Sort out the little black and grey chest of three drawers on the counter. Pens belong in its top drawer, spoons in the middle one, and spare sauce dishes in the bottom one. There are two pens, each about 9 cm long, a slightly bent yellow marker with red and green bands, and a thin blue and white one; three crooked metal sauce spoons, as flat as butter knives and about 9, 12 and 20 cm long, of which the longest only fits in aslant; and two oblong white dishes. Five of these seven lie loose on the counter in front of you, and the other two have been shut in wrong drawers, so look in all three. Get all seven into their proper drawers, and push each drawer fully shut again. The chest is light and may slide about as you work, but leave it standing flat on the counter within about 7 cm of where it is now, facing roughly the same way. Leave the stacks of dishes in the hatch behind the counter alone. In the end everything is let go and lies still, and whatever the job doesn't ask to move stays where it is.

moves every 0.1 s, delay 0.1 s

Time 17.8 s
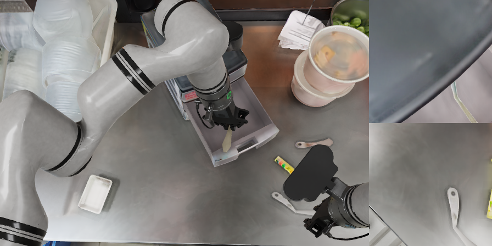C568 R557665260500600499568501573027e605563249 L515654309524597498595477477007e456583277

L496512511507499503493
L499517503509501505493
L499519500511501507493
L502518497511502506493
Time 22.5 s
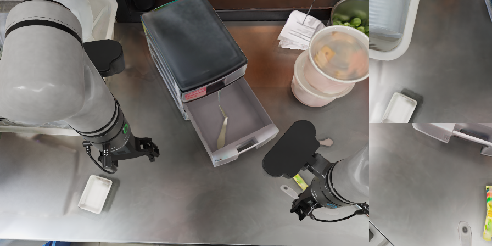C568 R548655269500600499573501569009e597562258 L469633284500600500599500514061e423572277

R472476548501539500492e469500525
R465492553500547500492
R462499557500549500492
R461500557500549500492
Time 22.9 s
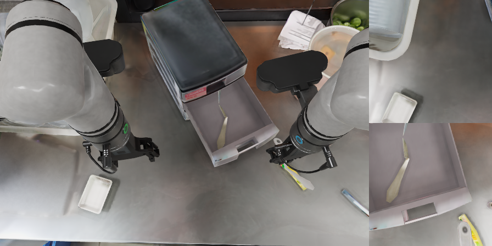C568 R536646292500600500600500503009e582560267 L469633284500600500599500514061e423572277

R462500555500548500492
R463501553500546500492
R470511539500535500492e444517511
R478522526499524500492
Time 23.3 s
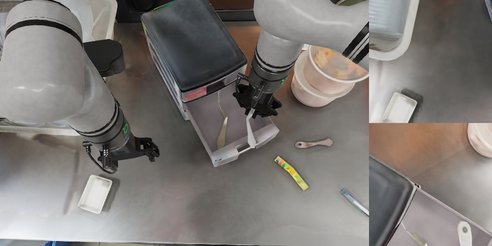C568 R524647315500600501581501441009e561565275 L469633284500600500599500514061e423572277

R489535510498511500492
R494541503
R498534499
R501523500
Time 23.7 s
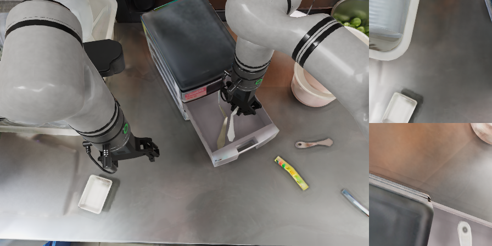C568 R521661317500600499575499433009e552572276 L469633284500600500599500514061e423572277

R500511500501500500514
R500504500501501500514
R500500501500500500511
R502499503
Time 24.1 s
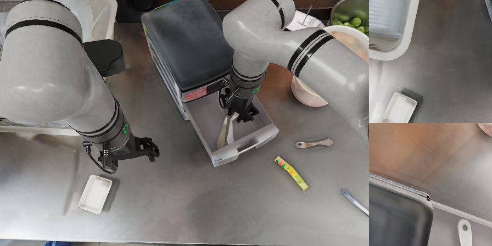C568 R521664317500600500575500433020e552575276 L469633284500600500599500514061e423572277

hold
hold
hold
hold
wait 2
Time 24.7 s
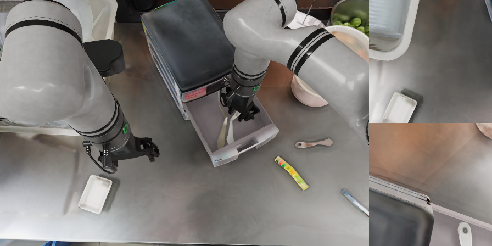C568 R521664318500600500575500433021e552574276 L469633284500600500599500514061e423572277

hold
hold
R500487499
R500474499
R506461501501493501500
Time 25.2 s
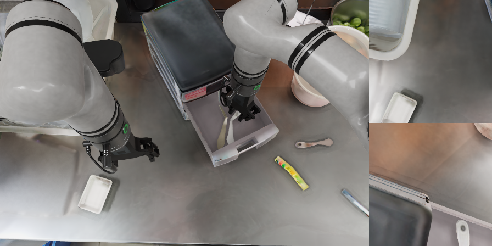C568 R521659317500600499575499434021e553572276 L469633284500600500599500514061e423572277

R513456500501486500500
R527469497501473500500
R535485494500461500500
R546498492500455500500
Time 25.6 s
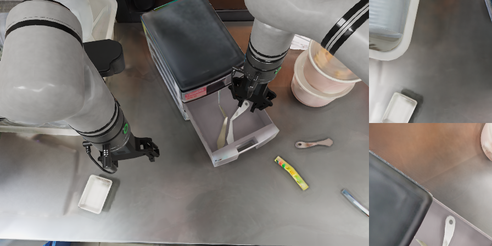C568 R527648315500600500592500462021e560566275 L469633284500600500599500514061e423572277

R548501493500452500500
R551503493500451500500e545508488
R550502493501451500500e543509485
R551504491500451500500
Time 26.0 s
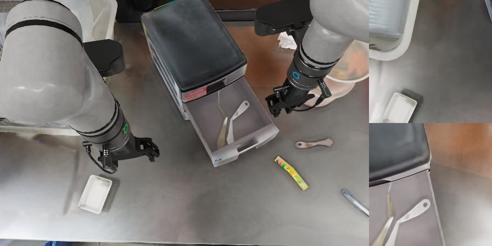C568 R544648312500600500593500536021e577566271 L469633284500600500599500514061e423572277

R550503491500451499500
R549503491501452500500
R548503491501451500500
R546505491500457499500
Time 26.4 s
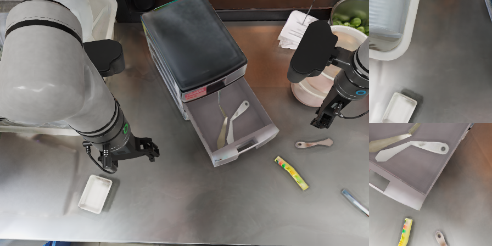C568 R566650307500600500532500595021e592568263 L469633284500600500599500514061e423572277

R540507492500461500500
R528522495500473500500e516517487
R520537496500484500500e511526491
R508538496500491500500
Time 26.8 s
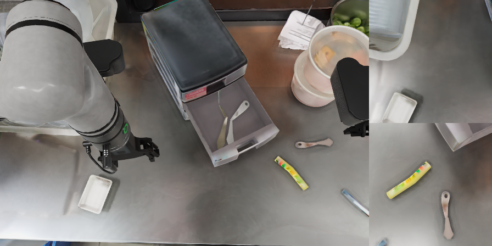C568 R578657305500600500489500599021e599572257 L469633284500600500599500514061e423572277

R503530497
R499516500
R500506500
hold
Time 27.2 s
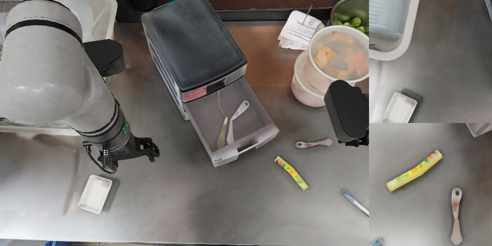C568 R578665304500600500487500599021e600577256 L469633284500600500599500514061e423572277

hold
hold
R489508499
R478515497
R472522495
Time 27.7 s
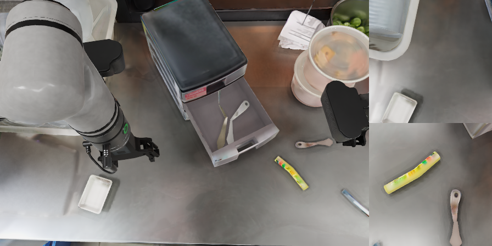C568 R576667304501600501488500599021e599578257 L469633284500600500599500514061e423572277

R475525496
R485523497
R494519499
R501512499499501500494
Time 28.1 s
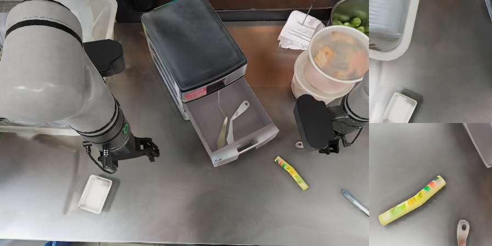C568 R568677303500600501487499599021e596584259 L469633284500600500599500514061e423572277

R500506499499501500494
R500502500500500500489
R500502500500500500492
R500502499500500500487
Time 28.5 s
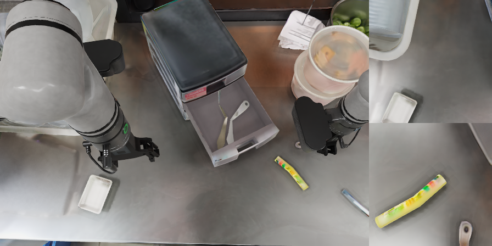C568 R568678303500600500488500599011e596585259 L469633284500600500599500514061e423572277

R501501499500500500492
R501501499500500500494
R501501499500500500494
R501501499500500500494
R501491499
R501481499
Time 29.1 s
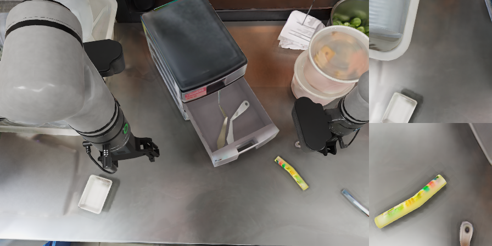C568 R568678303500600500488500599007e596585259 L469633284500600500599500514061e423572277

R501484501
R501493501
hold
hold
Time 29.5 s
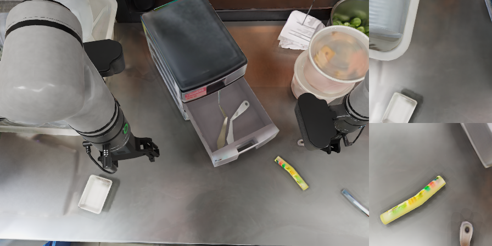C568 R568674303500600500488500599007e597582259 L469633284500600500599500514061e423572277

hold
R501488500
R500476500
R499456502500501500494
R498443502500503500494
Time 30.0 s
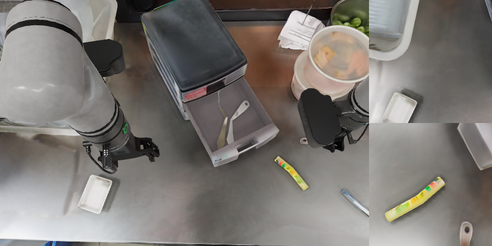C568 R568665302500600499488501599007e596578260 L469633284500600500599500514061e423572277

R484446505501513500494
R472456505501522500494
R453474507501533500494
R442487508500543500494
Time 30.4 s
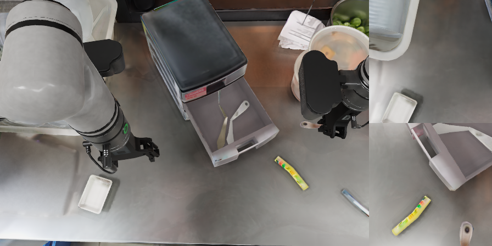C568 R558647305500600501524500597007e590570264 L469633284500600500599500514061e423572277

R434497507500545500494e451507527
R434499507500546500494e446509524
R432502506499545500494
R433501507499545500494
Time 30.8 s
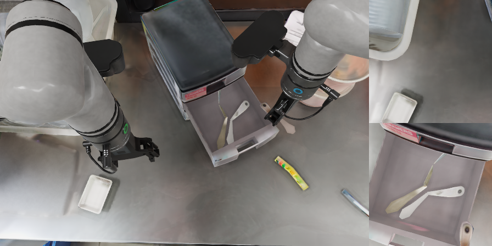C568 R535646308500600500577500564007e573570272 L469633284500600500599500514061e423572277

R437501506500543500494
R440502505501540500494
R455514503500529500494
R468525502500518499494
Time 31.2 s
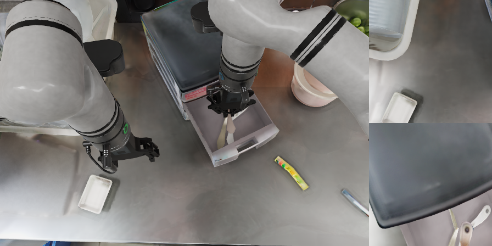C568 R512647311499600500600501506007e551570276 L469633284500600500599500514061e423572277

R486535500500509499494
R494538498
R501532499
R501523499
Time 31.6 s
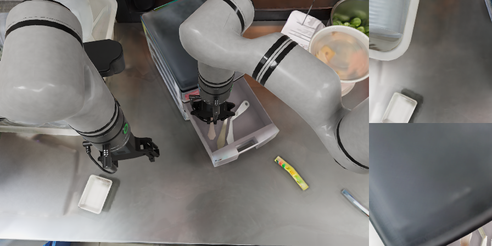C568 R506661312500600500600500494007e544576275 L469633284500600500599500514061e423572277

R499511500500500500514
R500504499499500500513
R500501500500499500511
hold
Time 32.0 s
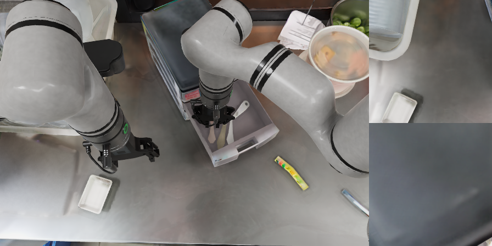C568 R506663312500600500600500495018e544579275 L469633284500600500599500514061e423572277

hold
hold
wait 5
R500488500
R500477500
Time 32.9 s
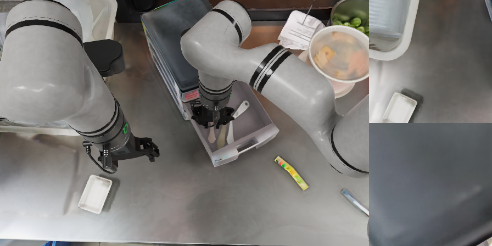C568 R506663311500600500600500495018e544578275 L469633284500600500599500514061e423572277

R500463499
R502457497501498500500
R513468487506491501540
R523482477509486502540
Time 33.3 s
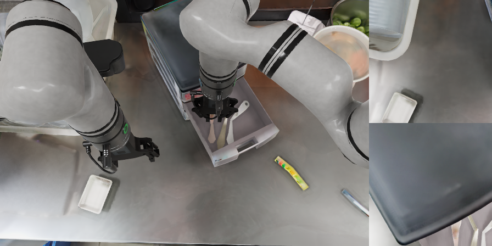C568 R507648309499600504600501501030e552572275 L469633284500600500599500514061e423572277

R540496465512481503532
R547501461515477503513
R545506462514478503500
R540506469512482503500e561516471
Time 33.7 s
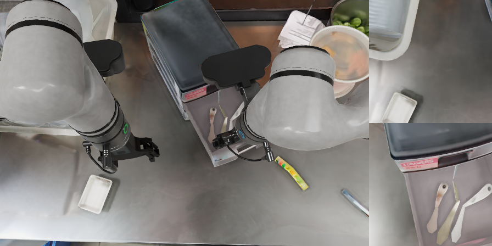C568 R520648295492598519596502529061e576574272 L469633284500600500599500514061e423572277

R523515485509489503500e539523477
R513526496506494502500
R501526503504497501500
R497523504502500501500
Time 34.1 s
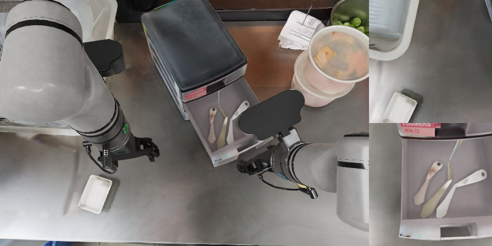C568 R528655290486595530590500544061e592581263 L469633284500600500599500514061e423572277

R495512503
R498504500
hold
hold
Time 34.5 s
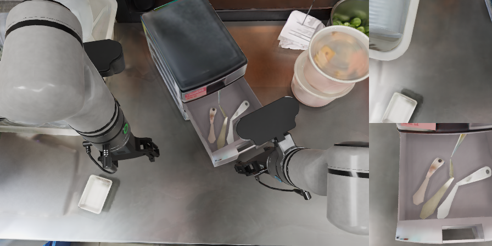C568 R527659290485594531590500544061e591586262 L469633284500600500599500514061e423572277

hold
R495500509501500501500
R491500518502500501500
R483500533508499504500
R476501543513499506500
R474502548515500508500
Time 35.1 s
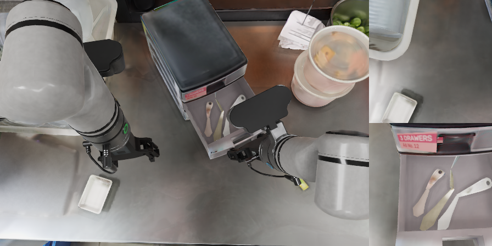C568 R523659301482591538590500544061e590588263 L469633284500600500599500514061e423572277

R473502548515500508500
R477502542513500507500
R480501536511499506500e491525494
R486501524506499503500e491517497
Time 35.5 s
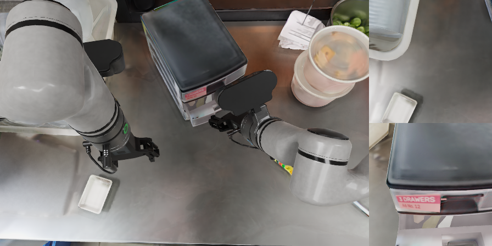C568 R513659322473578557590499544061e586596262 L469633284500600500599500514061e423572277

R490501515
R491500512
R491499513
R494499507
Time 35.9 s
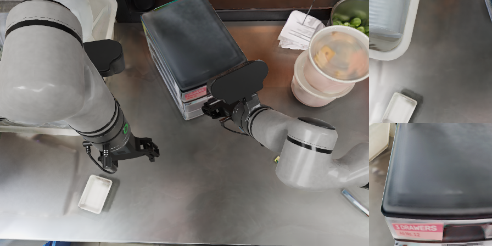C568 R510660327472577558590500543062e584599263 L469633284500600500599500514061e423572277

R496499502
R501498493
R505497487
R509498487
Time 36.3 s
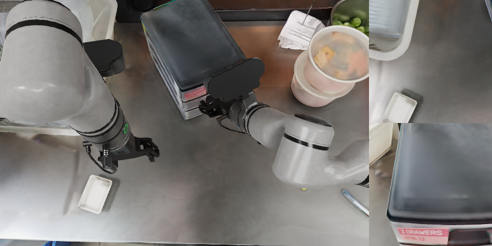C568 R509659325471576558590501544062e584598263 L469633284500600500599500514061e423572277

R510499489
R506499493
R504501498
R503501500
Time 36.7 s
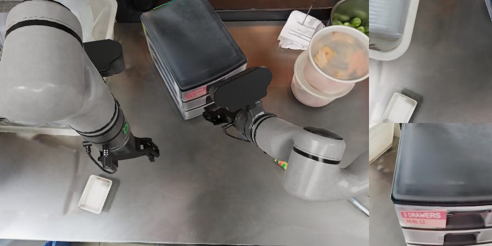C568 R511658322471576558590500544062e586599261 L469633284500600500599500514061e423572277

R502501500
hold
hold
R501496500506500503460
R501492501512500506460
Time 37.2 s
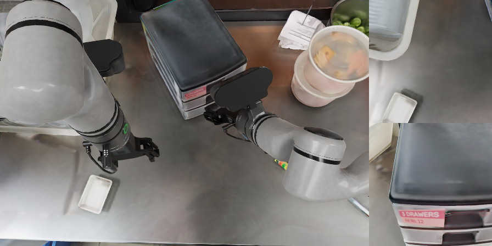C568 R511657323470574561590500544051e587603257 L469633284500600500599500514061e423572277

R501488500520500511466
R500483499527500514485
R501483496528501515495
R507481500529506520500e428574348
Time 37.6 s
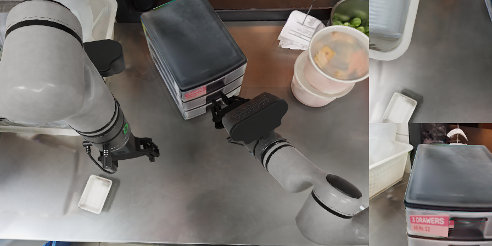C568 R507652321457549576586497551017e586620233 L469633284500600500599500514061e423572277

R515480508527508518500e443534392
R517483510521509514500e463511440
R503492514509505509500
R490498519503500503500
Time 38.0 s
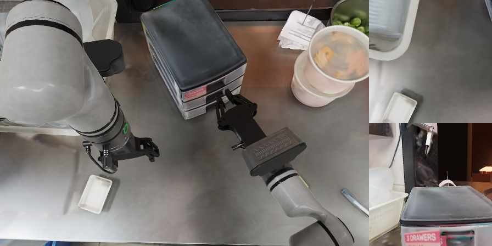C568 R511648325457519588590500544017e571635204 L469633284500600500599500514061e423572277

R489498520
R489498517e483505513
R493498509e486503505
R495498502499501503500
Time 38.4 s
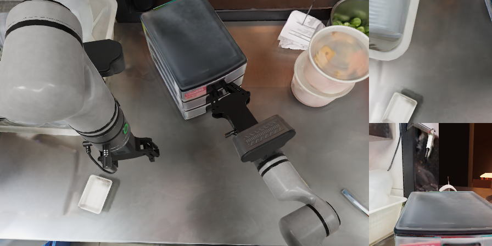C568 R508648331457517588590498544017e567636209 L469633284500600500599500514061e423572277

hold
hold
hold
hold
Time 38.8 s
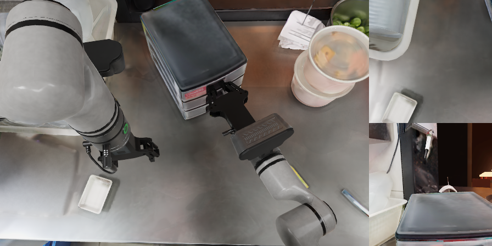C568 R507647331457517589590500543017e565636209 L469633284500600500599500514061e423572277

R500500500500500500523
R500500500500500500523
R500500500500500500515
R501500501500500500507
